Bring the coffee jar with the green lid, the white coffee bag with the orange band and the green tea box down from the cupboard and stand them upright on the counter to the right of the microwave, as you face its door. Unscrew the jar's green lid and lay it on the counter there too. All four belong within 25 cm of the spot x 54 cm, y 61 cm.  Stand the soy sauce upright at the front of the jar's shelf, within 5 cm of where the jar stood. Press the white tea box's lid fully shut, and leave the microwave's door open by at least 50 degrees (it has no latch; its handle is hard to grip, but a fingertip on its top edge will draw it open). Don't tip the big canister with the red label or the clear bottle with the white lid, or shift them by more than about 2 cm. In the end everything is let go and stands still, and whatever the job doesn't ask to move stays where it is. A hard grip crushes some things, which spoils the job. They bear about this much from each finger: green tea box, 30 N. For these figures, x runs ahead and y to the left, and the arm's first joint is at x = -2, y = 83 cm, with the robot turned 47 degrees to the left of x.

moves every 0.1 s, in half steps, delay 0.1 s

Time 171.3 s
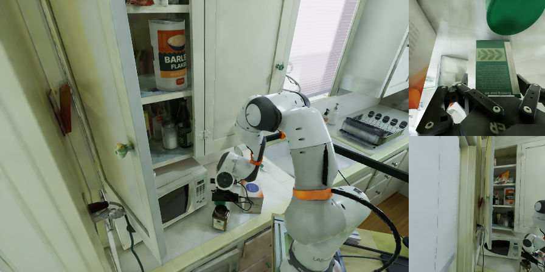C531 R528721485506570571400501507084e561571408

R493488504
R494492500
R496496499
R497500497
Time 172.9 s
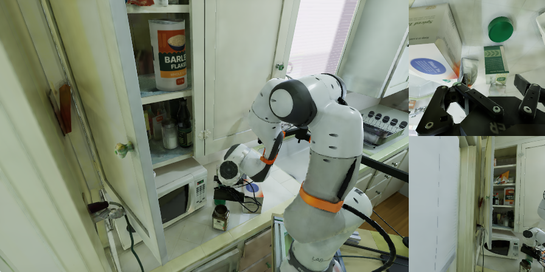C531 R533700458510579561401500517084e570551384

R466494356490536502500
R461500362492538500500
R467504382493534499500
R474504400496530499500
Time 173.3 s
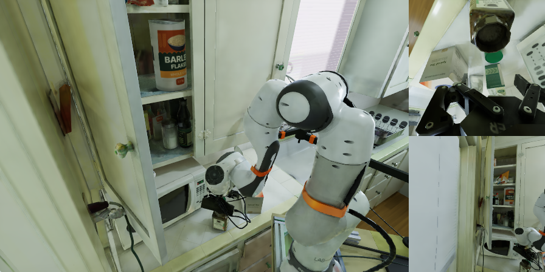C531 R525700436518584551406499535084e569548374

R488502432499522499500
R498500453500518497500
R505498477503512497500
R511496491504510499500
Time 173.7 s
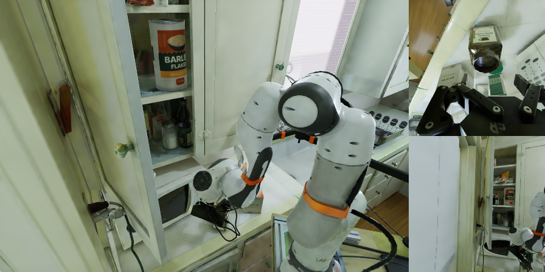C531 R520701424523586546410500544084e566548371

R513496498504506499500
R513496501506506497500
R513496501506506497500
R513496501506506497500
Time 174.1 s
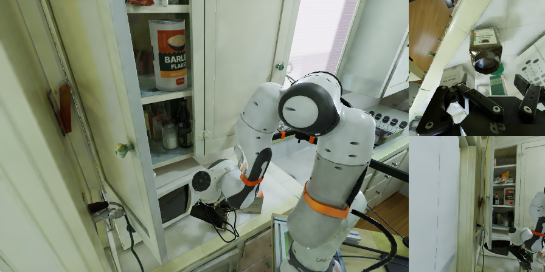C531 R520701423524586545411500545084e566548371

R508496500
R504496499
hold
hold
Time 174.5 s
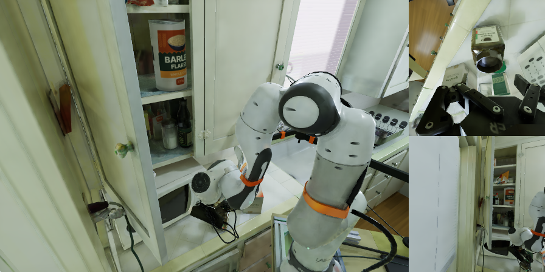C531 R521700423525585546412501547084e566548370

hold
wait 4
R503522506
R506542514
R506556517
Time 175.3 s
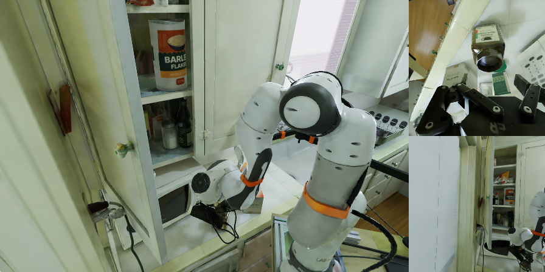C531 R522700423526584547412500548084e566548371

R506568520
R502568518
R493564518
R489550517
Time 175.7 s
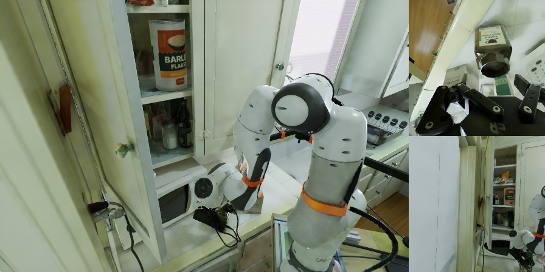C531 R524706424526584548412500548084e564550375

R488538516
R488528516
R489522514
R492518514499498501460
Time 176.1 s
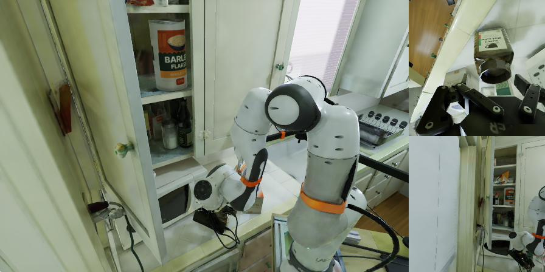C531 R524709424526584547412501548084e561552379

R492518514499498501460
R493518510499498501460
R494516506499498501460
R497510500497500500460
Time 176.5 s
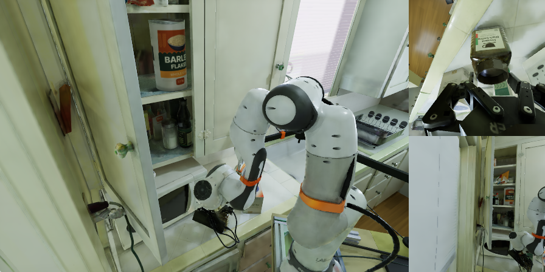C531 R523710426525584548412500547062e561553381

R500508497497500500460
R499508496497500500460
R499508496497500500460
R500508497
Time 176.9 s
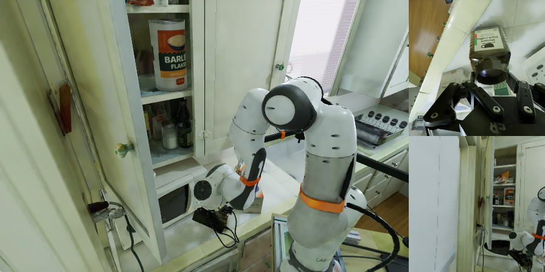C531 R523710427525584548412500547060e561553381

R500508497
R499508496
R499508496
R501492501
R503478506
R510472515
R516466524
R514466520
R509468511
R503470503
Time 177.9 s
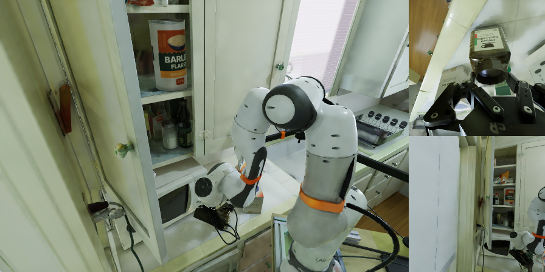C531 R525709430526584547412501548060e562553381

R500472497
R501474496
R503476497
R507480498
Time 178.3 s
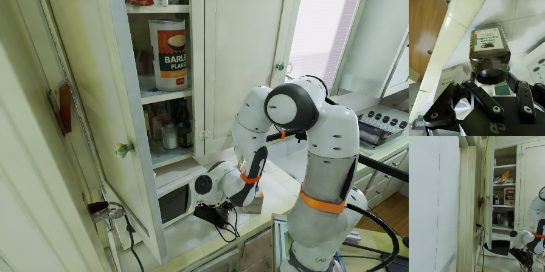C531 R524708430526585547412501548060e563552380

R508488497
R507494496
R503500497
R500504497
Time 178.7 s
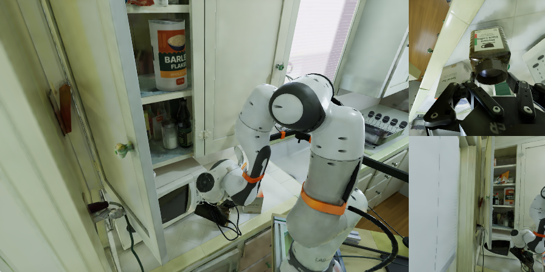C531 R525705430525585547412500547060e564550378

R497504500
R496504501
R496504501
R496504501
R496504501
R496504501
R496504501
R496504501
R496504501
R497504503
R499504501
R499504501
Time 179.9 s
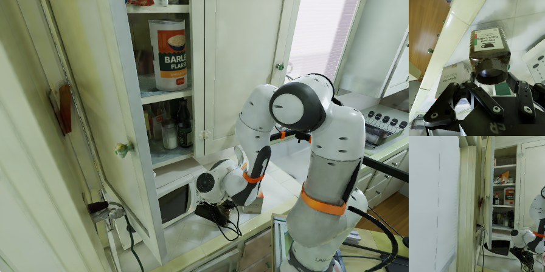C531 R525706429525585547412500547060e564550377

hold
hold
hold
hold
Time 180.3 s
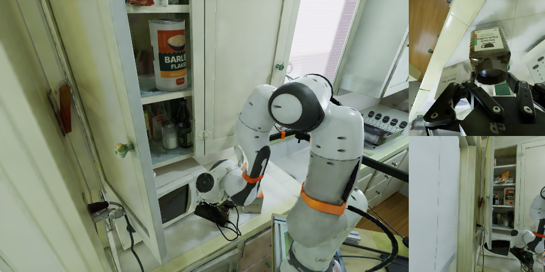C531 R525706429525585546412501547060e564550378

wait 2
R517498520
R532496539
R553496568
R568494591
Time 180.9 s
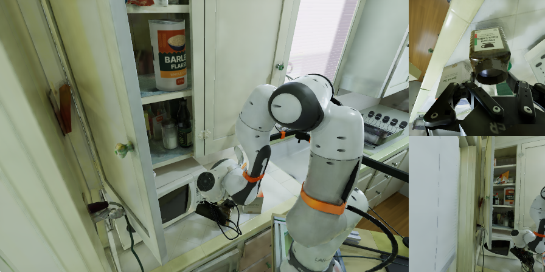C531 R527706432526585547412501548060e565550379

R569498592
R565502585
R545516560497494503490
R526528539497494503490
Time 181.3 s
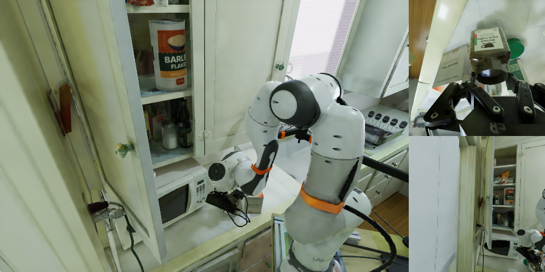C531 R538705446527584547413500549060e569551383

R507534518497494503490
R496534507
R493530502
R493526502
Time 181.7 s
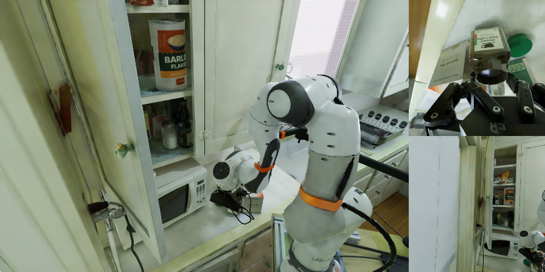C531 R541709449527584547412501548060e569553387

R493518502
R496512501
R496510501
R497510500
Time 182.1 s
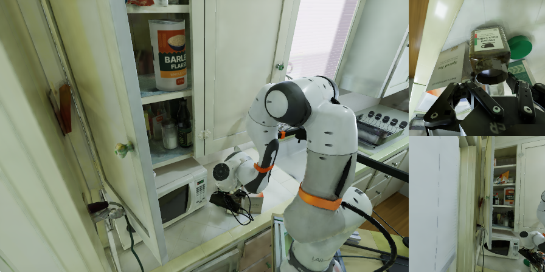C531 R541710449526584547412501548060e568554389

R497510500
R497510500
R497510497
R497510497
R497510497
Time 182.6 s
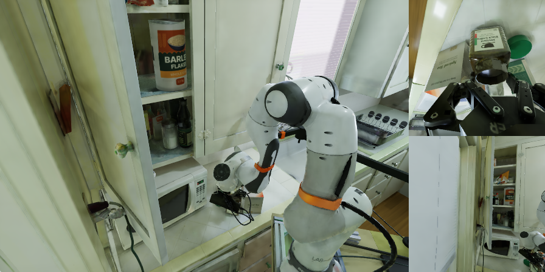C531 R541710450526584547412500547060e568554389

R497510497
R497506497
R500500497
R500500497499500501514
R500500497499500501511
R500500497499500501511
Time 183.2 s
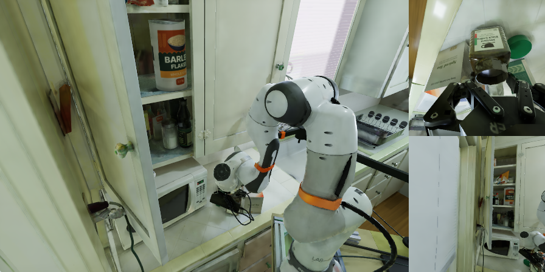C531 R541710450525584547412500547063e569554389

R500500497497500500506
R499500496
R499500496
hold
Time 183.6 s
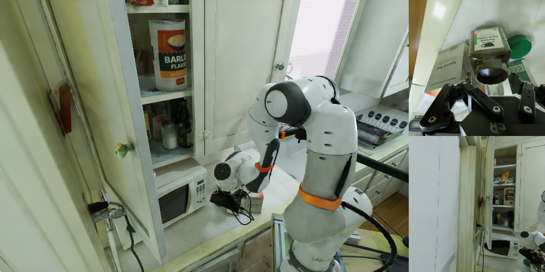C531 R541710450525585547412500547071e569554389

hold
hold
hold
hold
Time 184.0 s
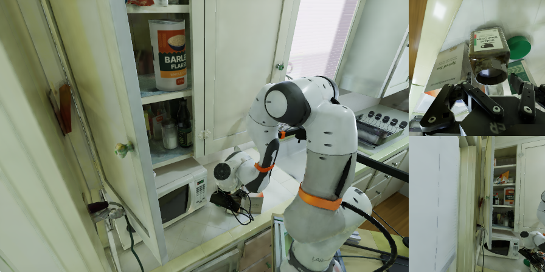C531 R541710450525585547412500547071e568554389

R499476496
R497452492
R487414487501494501460
R480382481503486503460
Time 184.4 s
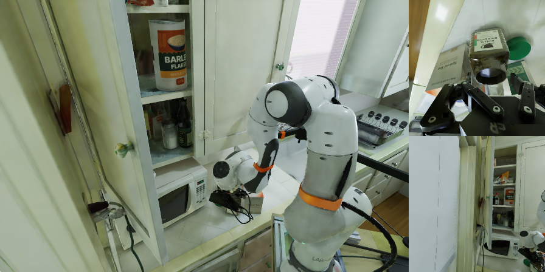C531 R540709449525586544412501548070e569553386

R461350465501470501460
R447330451501456501460
R437328447500448500460
R435336446500444500460
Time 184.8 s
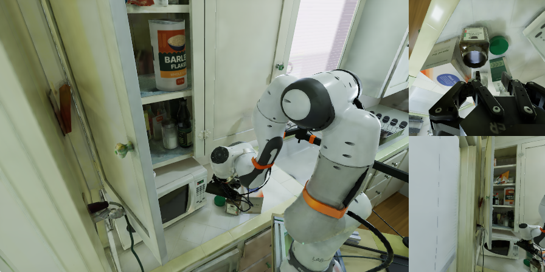C531 R529691447516588544406500534038e574546371

R430358452499444499466
R424378457499444499475
R413406469497444497484
R405428478496446496493
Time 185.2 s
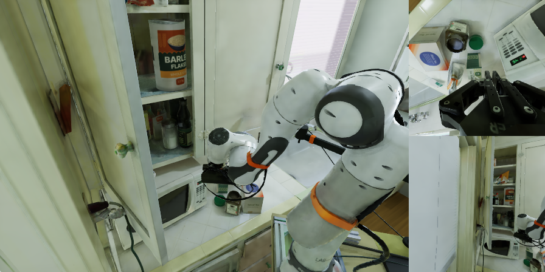C531 R514670442501589545400498505003e582542352

R390450493493446496500
R377466506491448494500
R379488516491454492500
R384510522491462492500
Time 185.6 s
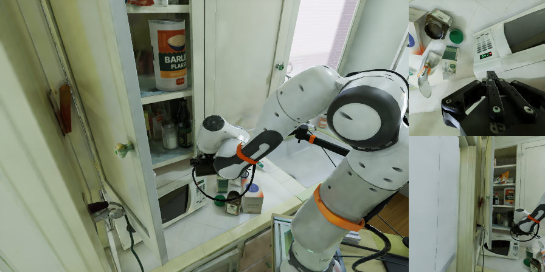C531 R497659440488590541403497477000e584542352

R407534519493474490500
R425548514494484492500
R445552508496492493500
R456548502497496494500
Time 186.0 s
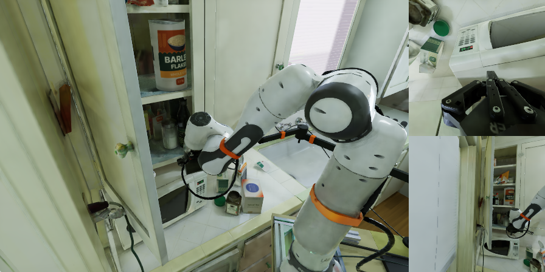C531 R484662441484592537407498463000e576544360

R473534502
R484520502
R493510502
R499504501
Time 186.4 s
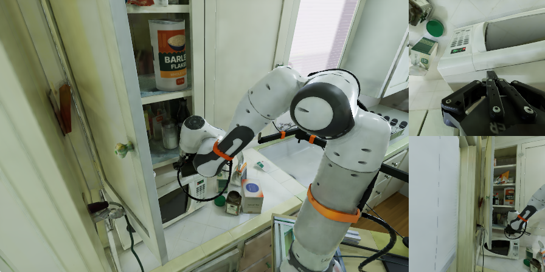C531 R479666442484592535408499461000e571545365

hold
R500504500
R503504500
R504504501
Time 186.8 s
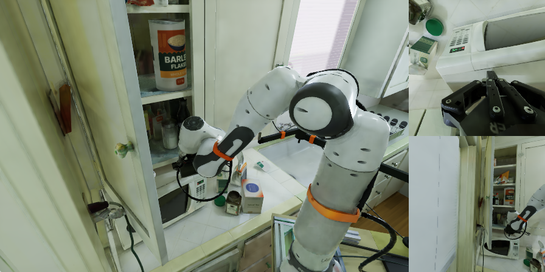C531 R479666442484592536408499461000e571545365

R506502503
R506500503
R503500503
R501500501
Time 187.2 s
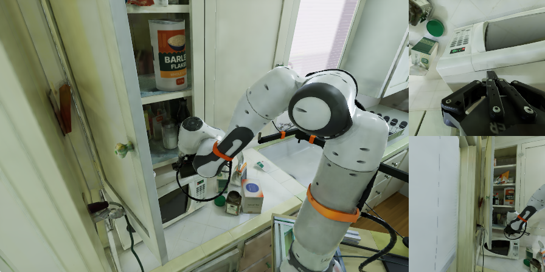C531 R479667442485592536407500462000e570545365

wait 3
R503506497
R506512494
R506514494
R503516494
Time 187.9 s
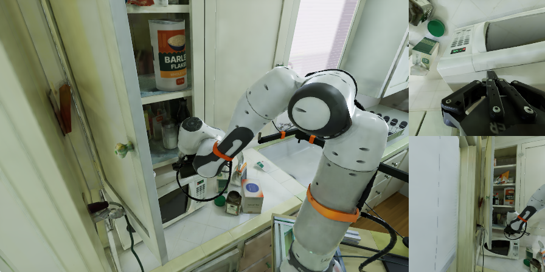C531 R479667442486592536407501462000e570545365

R503516494
R501516496
R503514494
R503514494
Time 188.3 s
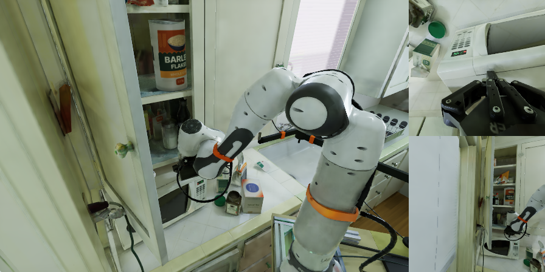C531 R480670442487592536407502463000e569546366

R503516491
R504520490
R511516477500498506500
R519516463497496506500
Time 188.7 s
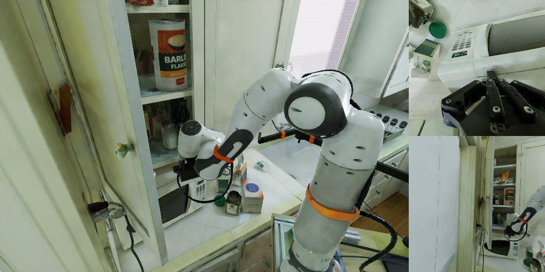C531 R480671442488592537407503463000e569546367

R529518444496494504500
R540518427493492502500
R547518414492490500500
R549518406492488500500
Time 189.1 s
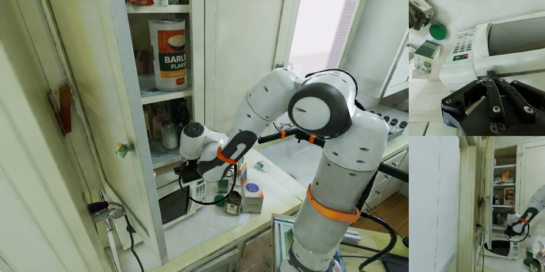C531 R482671439487592537408502462000e571545365

R548518402490486502500
R545518399490486502500
R544518397490486502500
R539518396489486500500
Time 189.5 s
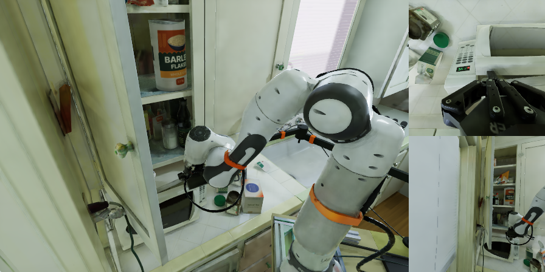C531 R487671430486593535409503458000e576543359

R536518396489486500500
R534518396490488502500
R535518398490488502500
R532518398490488499500
